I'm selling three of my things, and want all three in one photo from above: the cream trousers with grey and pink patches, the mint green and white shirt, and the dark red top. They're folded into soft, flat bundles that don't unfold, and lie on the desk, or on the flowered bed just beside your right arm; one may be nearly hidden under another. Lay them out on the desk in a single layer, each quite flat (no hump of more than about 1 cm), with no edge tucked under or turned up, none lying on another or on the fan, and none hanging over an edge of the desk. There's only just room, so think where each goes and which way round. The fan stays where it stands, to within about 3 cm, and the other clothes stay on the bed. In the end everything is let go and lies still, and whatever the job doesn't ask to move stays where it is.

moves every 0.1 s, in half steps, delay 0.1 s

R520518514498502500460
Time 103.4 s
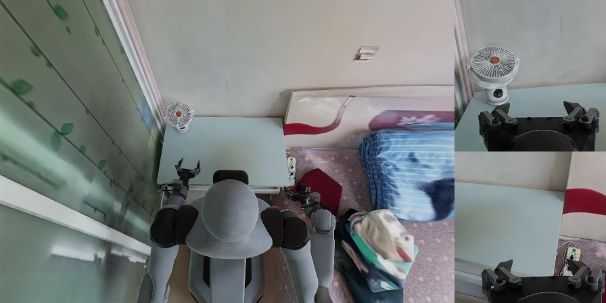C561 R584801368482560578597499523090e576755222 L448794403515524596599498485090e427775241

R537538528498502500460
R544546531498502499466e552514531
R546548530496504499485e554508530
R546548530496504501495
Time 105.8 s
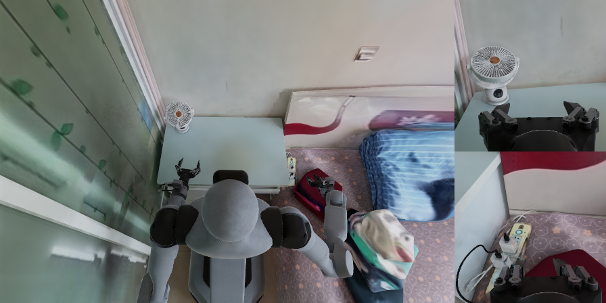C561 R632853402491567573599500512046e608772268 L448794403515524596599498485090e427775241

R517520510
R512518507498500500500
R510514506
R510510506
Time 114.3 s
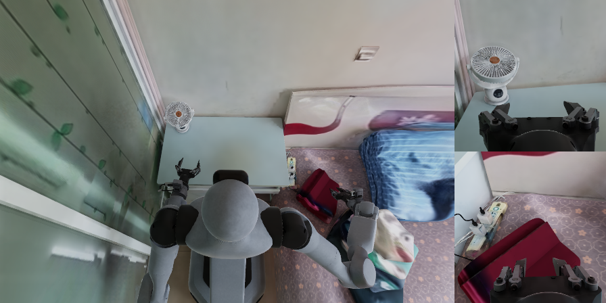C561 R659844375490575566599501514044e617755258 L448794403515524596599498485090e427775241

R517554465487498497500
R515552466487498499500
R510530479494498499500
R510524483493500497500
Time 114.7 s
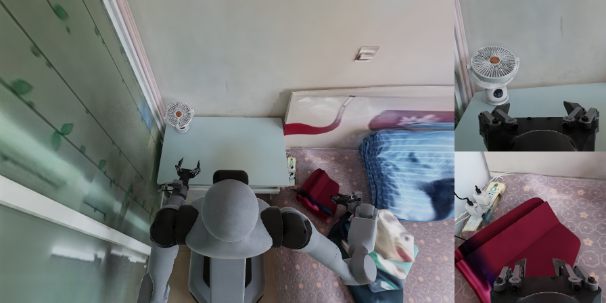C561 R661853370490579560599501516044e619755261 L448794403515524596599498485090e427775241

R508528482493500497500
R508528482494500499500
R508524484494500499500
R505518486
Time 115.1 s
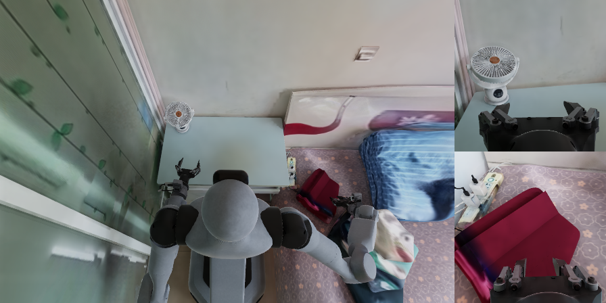C561 R663858367490582557599501516044e619756262 L448794403515524596599498485090e427775241

R504514489496498499500
R504516489
R504514491
R504514489496500499500
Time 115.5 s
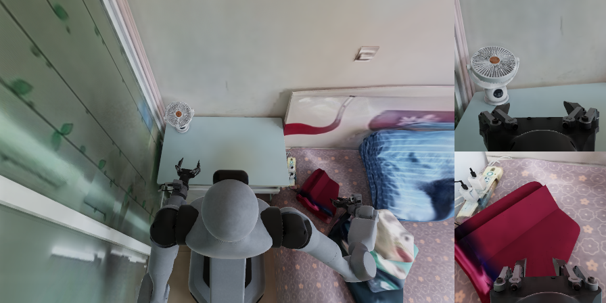C561 R664860366490583555599500517044e620756263 L448794403515524596599498485090e427775241

R504514489
R503510493
R503506495
R501504496
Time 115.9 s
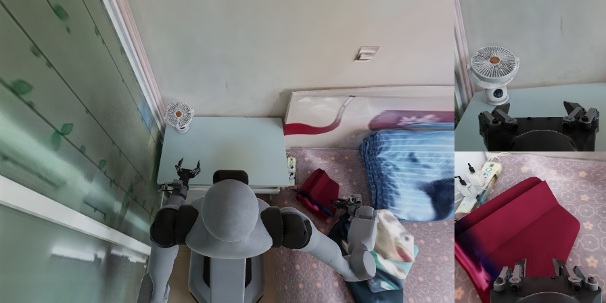C561 R664861365491583554599500517044e620756264 L448794403515524596599498485090e427775241

R501504496
R501504496
R501504496
R500502498
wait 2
R500516498
R498528499
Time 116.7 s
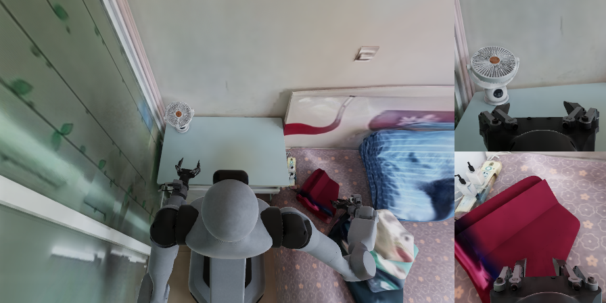C561 R664862364491584554599500517044e619756264 L448794403515524596599498485090e427775241

R498522499
R500520500
R502520501
R500522498
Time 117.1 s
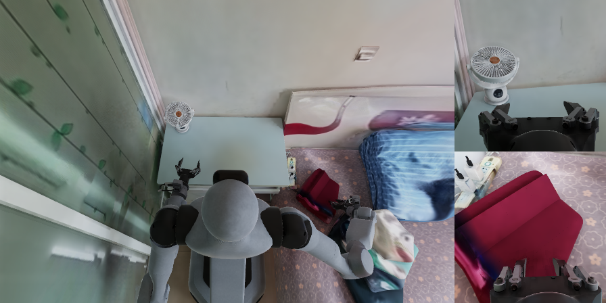C561 R664867364490584554599500517044e619758266 L448794403515524596599498485090e427775241

R500514498
R500510500
R500512502
R500514500500502500500
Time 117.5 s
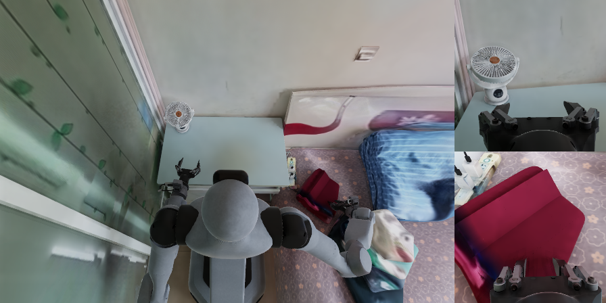C561 R664869364490584554599500517044e618760267 L448794403515524596599498485090e427775241

R500514500
R500514500
R500512500
R500506500500502500460
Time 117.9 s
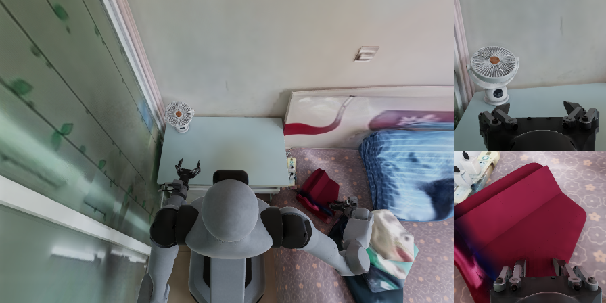C561 R663871364491584554599500517045e618761269 L448794403515524596599498485090e427775241

R500504498500502500460
R500504498500502500467
R499504496500502500486
R500502498500502500492
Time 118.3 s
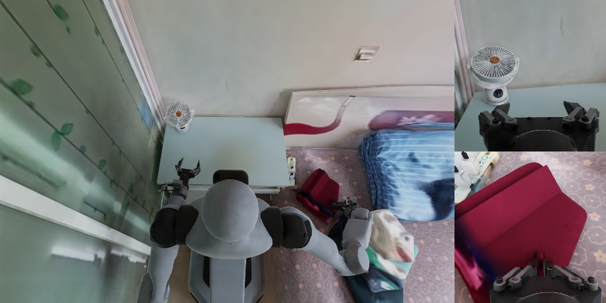C561 R663872365491584554599500516010e618761269 L448794403515524596599498485090e427775241

R500502498500500500492
R500500498500500500492
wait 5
R500500500500500500514
R500500500500500500510
R500500500500500500507
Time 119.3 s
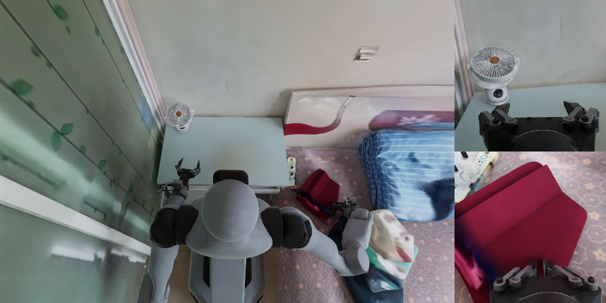C561 R664872364491584554599500516017e617762268 L448794403515524596599498485090e427775241

hold
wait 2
R500506500
R500510498
R500514498
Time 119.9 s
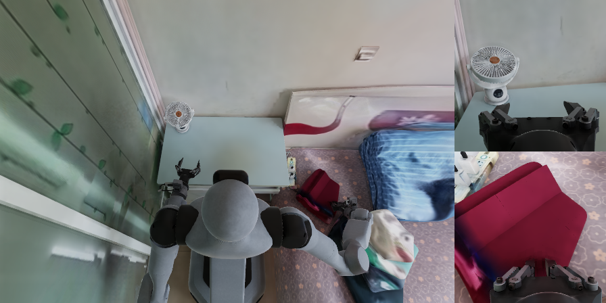C561 R664872364491583554599500516017e617762269 L448794403515524596599498485090e427775241

R500510498498500500483
R499506496498500500483
R499506494498500500490
R499506494498500500492
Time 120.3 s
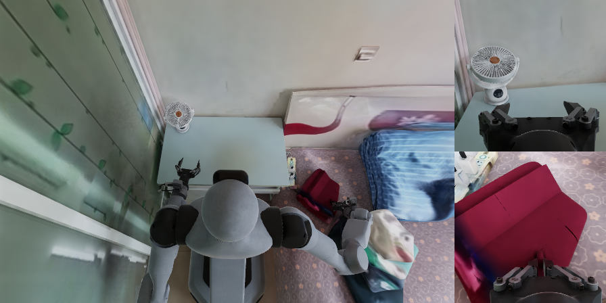C561 R664873365491583555599500516010e617762269 L448794403515524596599498485090e427775241

R499506494498500500492
R499504494498500500492
R499504494
R499504494
R499504496
R499502496
R499502496
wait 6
R500486500
R500472502
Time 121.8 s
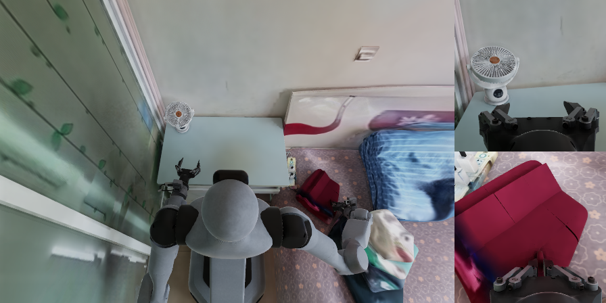C561 R663873364491584553599501515010e618761268 L448794403515524596599498485090e427775241

R500456510
R499444521
R496436528506498499492
R493432530506498499492
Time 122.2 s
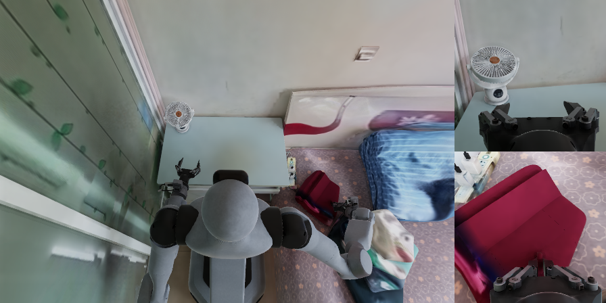C561 R662867362490585552599502515010e619758264 L448794403515524596599498485090e427775241

R491428533506500499492
R490426535506500499492
R486426538507498496492
R485426541507498496492
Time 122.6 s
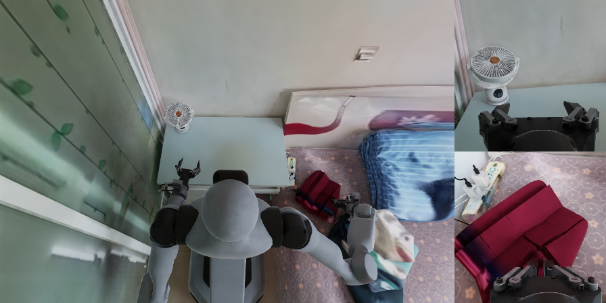C561 R659856365491585551599501515010e619753260 L448794403515524596599498485090e427775241

R481426541506498499492
R483426541506498499492
R492448535508498498492
R500470527508498498492
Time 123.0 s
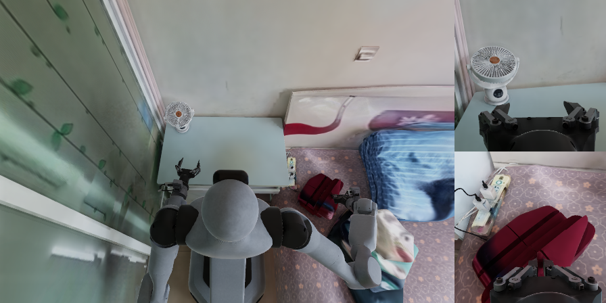C561 R656846368491585552599501515010e620750257 L448794403515524596599498485090e427775241

R503482520
R503482520
R503482520
R503482520
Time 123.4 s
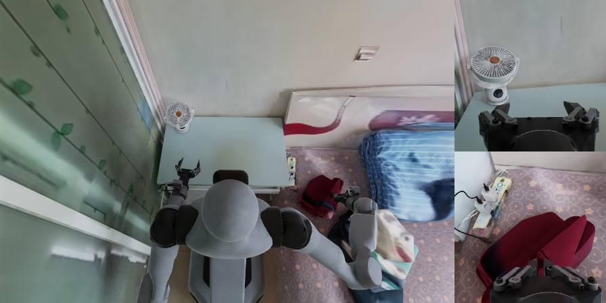C561 R656846369491585552599501516010e620750257 L448794403515524596599498485090e427775241

R502484516
R500490510
R501494506
R501496504
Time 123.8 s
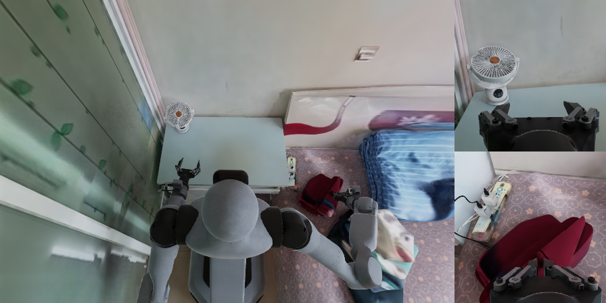C561 R656844370491584554599500516010e620750257 L448794403515524596599498485090e427775241

hold
hold
hold
hold
R491476506
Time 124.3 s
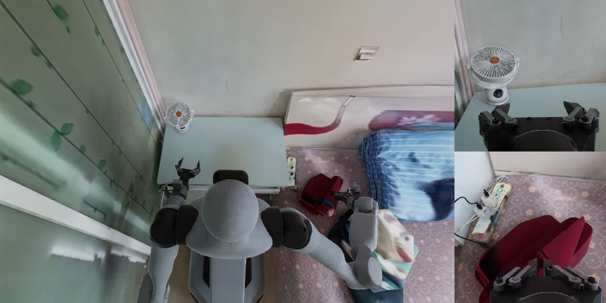C561 R656844371491584554599500516010e620750257 L448794403515524596599498485090e427775241

R483450514
R480436519
R480436519
R479438515e515462492
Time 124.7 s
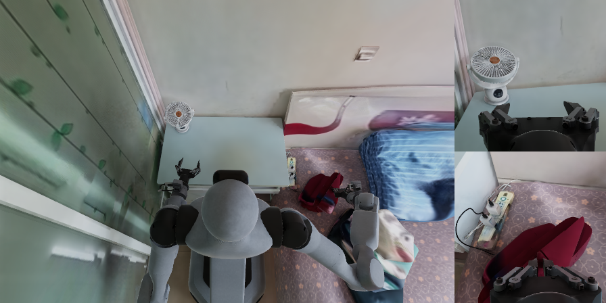C561 R653834373491584554599500515010e621747256 L448794403515524596599498485090e427775241

R479436515e517456494
R486434509502498500492
R488430509506500501492
R490426509508500500492
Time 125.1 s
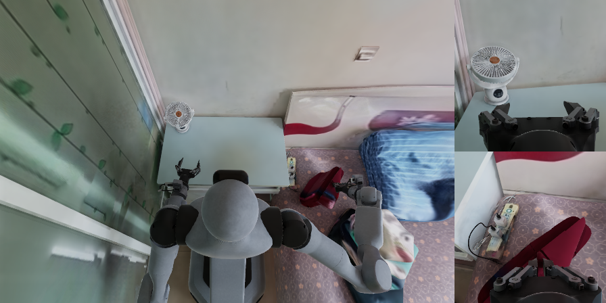C561 R650819377491583556599500515010e623740253 L448794403515524596599498485090e427775241

R488424509508500500492e504464481
R486420511509500502492e507458484
R486420511508498500492
R484414518511498502492
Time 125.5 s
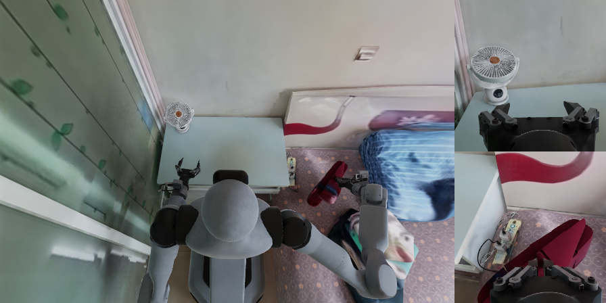C561 R647803379490579561599500516010e623735250 L448794403515524596599498485090e427775241

R479410523511500502492e504474491
R479408525511500502492e510452491
R479410523510498500492
R481410523510500500492
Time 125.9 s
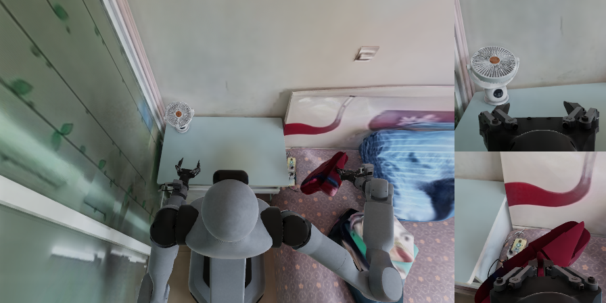C561 R643786384488574566599501516010e624730249 L448794403515524596599498485090e427775241

R481408523510500500492e509440494
R481408523510500500492
R481408525512500499492
R489448513506498499492
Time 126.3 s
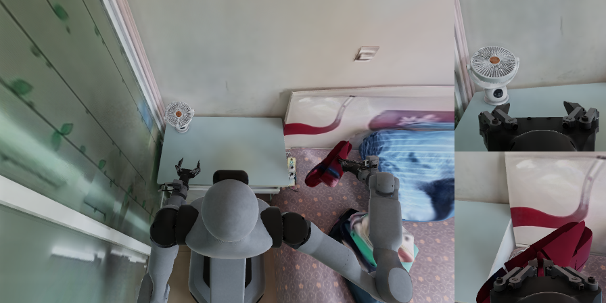C561 R638765390488567573599501515010e625720248 L448794403515524596599498485090e427775241

R499486502e502480500
R503502497
R504500499
R504500501
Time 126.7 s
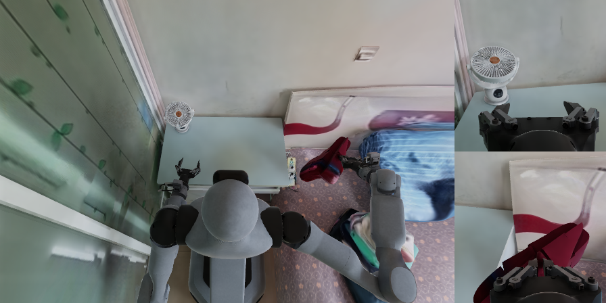C561 R637763390487567573599500517010e626717248 L448794403515524596599498485090e427775241

R504500501
R504500499
hold
hold
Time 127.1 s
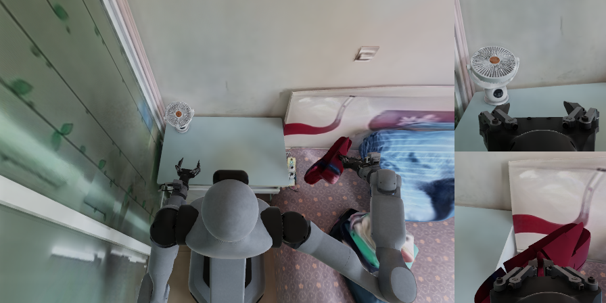C561 R637763390488567573599500516010e626717248 L448794403515524596599498485090e427775241

hold
hold
hold
hold
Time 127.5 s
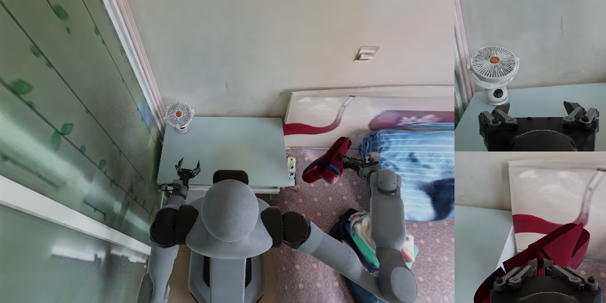C561 R638763390488567573599500516010e626717248 L448794403515524596599498485090e427775241

hold
hold
hold
hold
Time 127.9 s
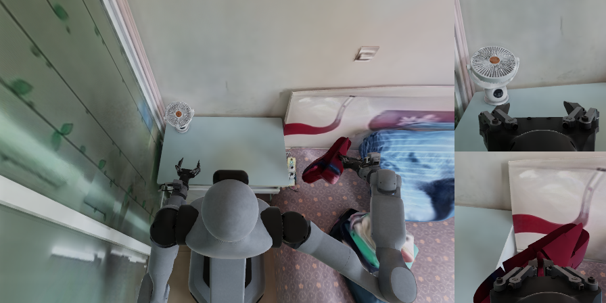C561 R638763390488567573599500516010e626717248 L448794403515524596599498485090e427775241

hold
hold
hold
hold
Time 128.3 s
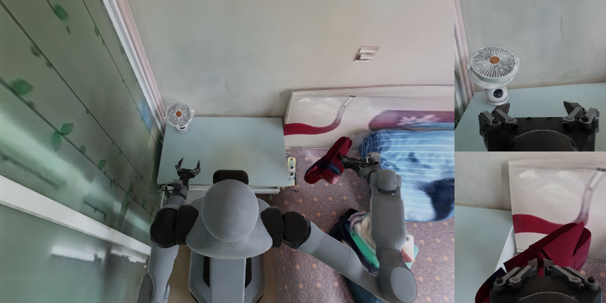C561 R638763390488567573599500516010e626717248 L448794403515524596599498485090e427775241

hold
hold
hold
hold
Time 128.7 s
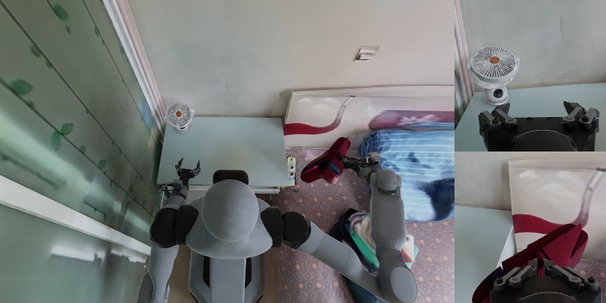C561 R638763390488567573599500516010e626717248 L448794403515524596599498485090e427775241

hold
hold
hold
hold
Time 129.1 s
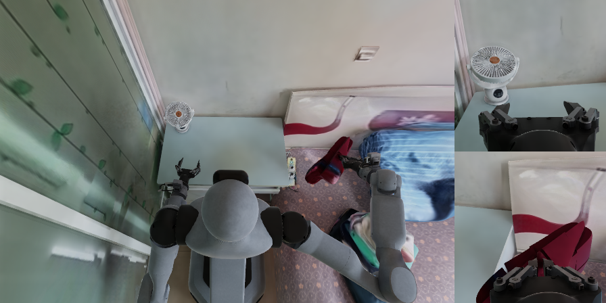C561 R638763390488567573599500516010e626717248 L448794403515524596599498485090e427775241

hold
hold
hold
hold
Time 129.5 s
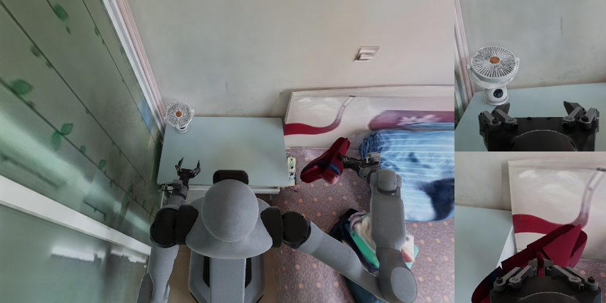C561 R638763390488567573599500516010e626717248 L448794403515524596599498485090e427775241

hold
hold
hold
hold
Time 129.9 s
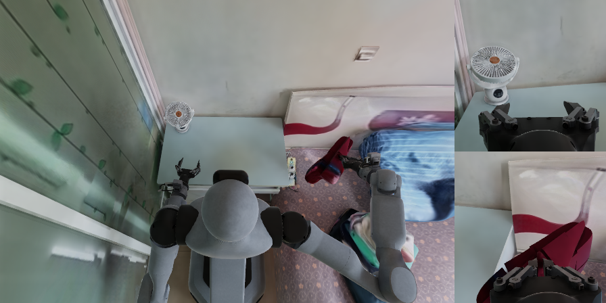C561 R638763390488567573599500516010e626716248 L448794403515524596599498485090e427775241

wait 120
R472500513
R444500525
R422500528
R448500516
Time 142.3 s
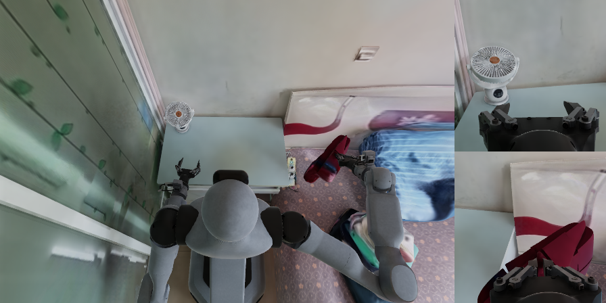C561 R632763393489567573599500515010e627715249 L448794403515524596599498485090e427775241

R451502518
R442502524e511472520
R422500528e515472527
R453500517
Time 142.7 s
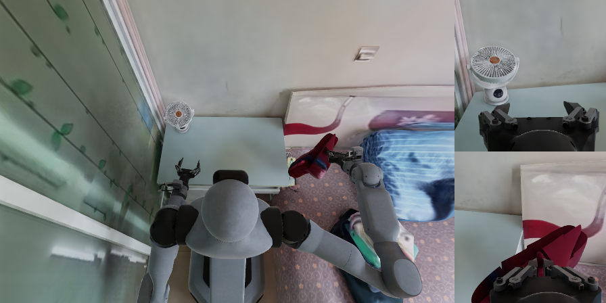C561 R619763399488567573599500515010e629711253 L448794403515524596599498485090e427775241

R453500517
R444500525
R422500528e517486539
R450502516e510482526
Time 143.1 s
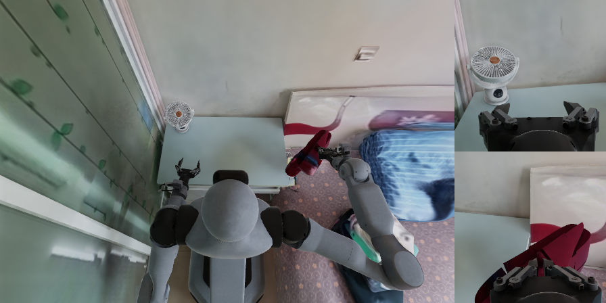C561 R608763403489567573599500515010e631710259 L448794403515524596599498485090e427775241

R451500518
R442500524
R422498528
R451498518
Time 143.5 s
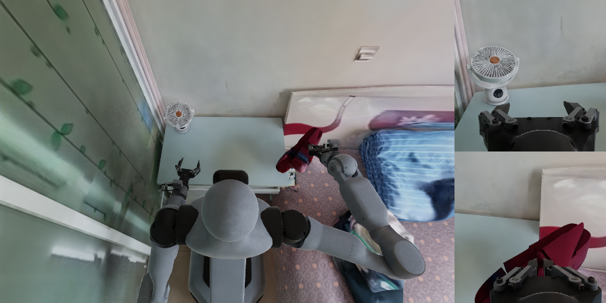C561 R598763408489568573599500515010e634708266 L448794403515524596599498485090e427775241

R451498518
R444498525
R425498530
R453498519
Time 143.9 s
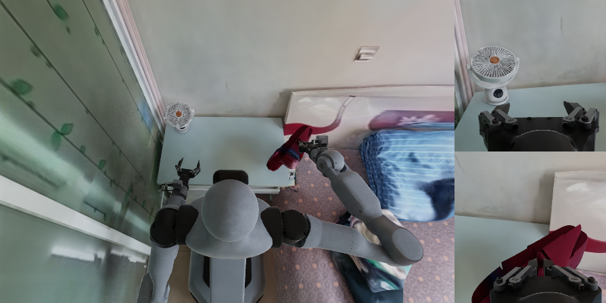C561 R587763412489568573599500515010e637709276 L448794403515524596599498485090e427775241

R453498517
R444498523
R424498528
R453498517
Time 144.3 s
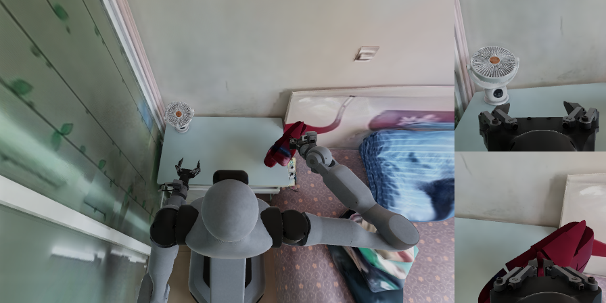C561 R578763416488568573599500515010e638709286 L448794403515524596599498485090e427775241

R453498519
R444496525
R429496529
R458496520
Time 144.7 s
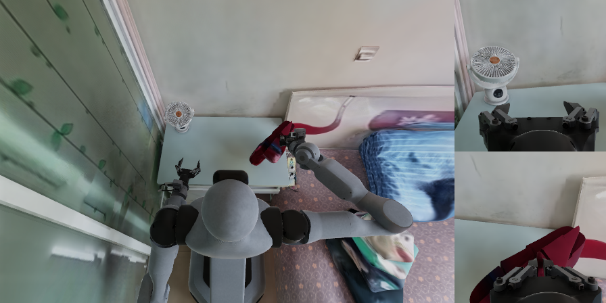C561 R565763421488568573599500516010e638710301 L448794403515524596599498485090e427775241

R458496520
R447496527
R429496531e481480585
R458496520e486478553
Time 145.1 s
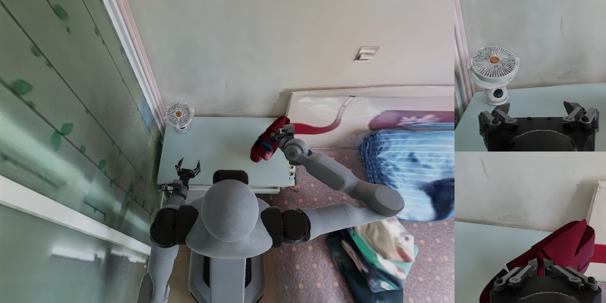C561 R556763425488568573599501516010e636710313 L448794403515524596599498485090e427775241

R461498519
R447500527
R431500531
R459498520
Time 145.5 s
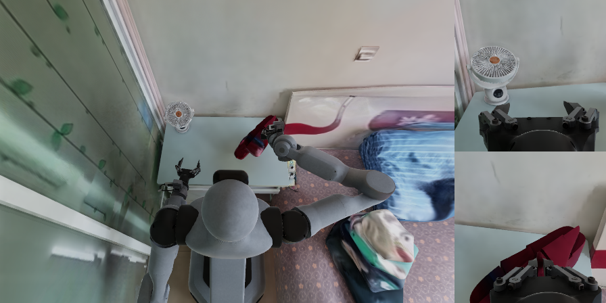C561 R543763430488567573599500516010e631707328 L448794403515524596599498485090e427775241

R459498520
R447498527
R431498531e457484570
R460500522e473484541
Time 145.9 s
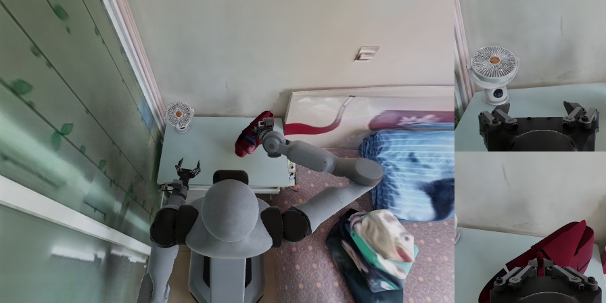C561 R532763435487568573599501516010e624706340 L448794403515524596599498485090e427775241

R462498521
R447500527500500500492
R431498531
R462498521
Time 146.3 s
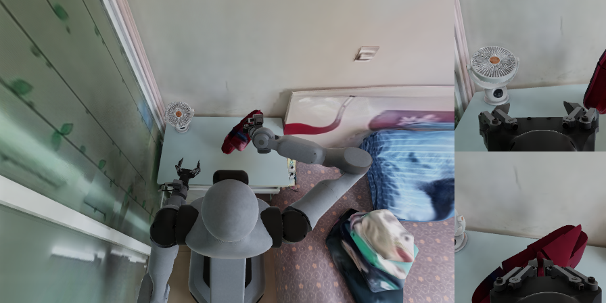C561 R523763439487568573599501517010e617704349 L448794403515524596599498485090e427775241

R462498521
R447498529
R431498531
R460498522
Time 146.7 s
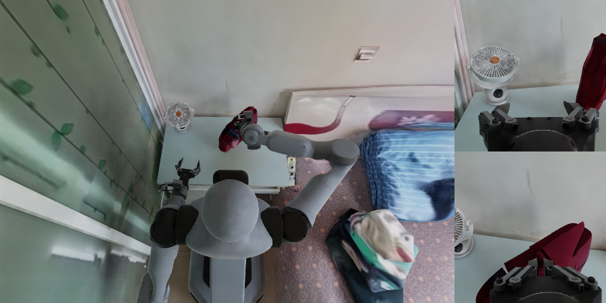C561 R513763443487568573599501517010e609704358 L448794403515524596599498485090e427775241

R460498522
R447498527
R431498531
R460498522
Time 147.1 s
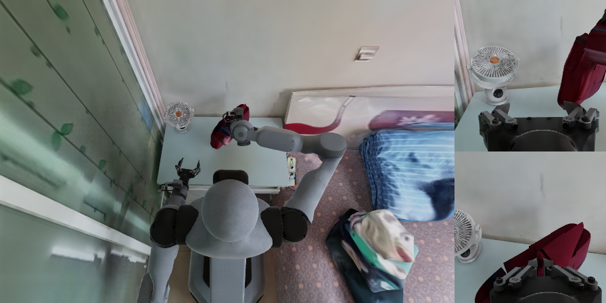C561 R502763448487568573599501517010e599704366 L448794403515524596599498485090e427775241

R459498520
R446498525
R438498525
R441500522
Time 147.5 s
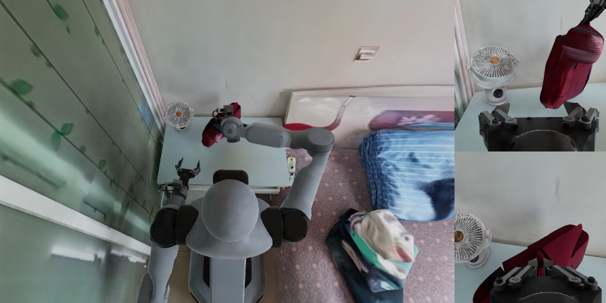C561 R490763452487568573599501517010e587704372 L448794403515524596599498485090e427775241

R437502519
R455500511e458494514
R457500510e458494514
R444500513
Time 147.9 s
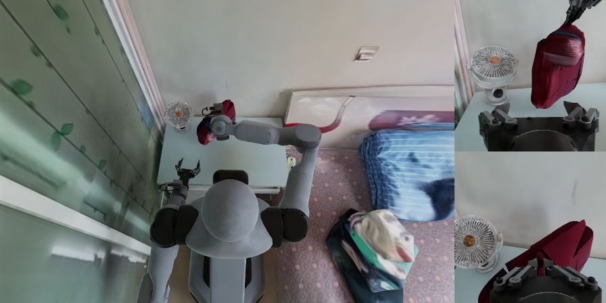C561 R480763455487568573599501517010e577704376 L448794403515524596599498485090e427775241

R442510505500498500492
R462520503
R496540493
R520556479498500499492
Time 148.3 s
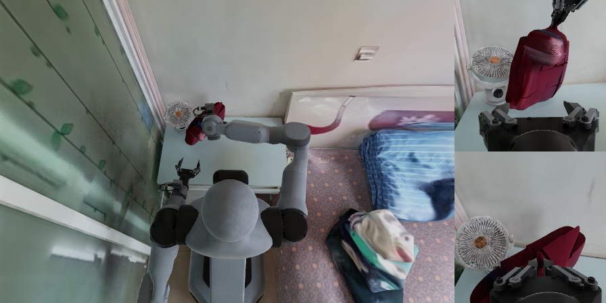C561 R471766455486567573599502517010e570706378 L448794403515524596599498485090e427775241

R523544482
R527530477
R539528466500498498492
R539532464
